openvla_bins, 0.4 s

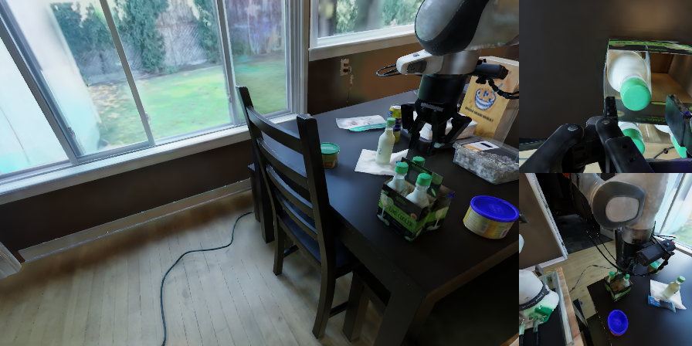R 379 -59 585, 8 84 54, 44 46 -77, 42. Camera 494, -8 -84 -54

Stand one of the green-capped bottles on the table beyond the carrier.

129 136 133 128 128 128 121
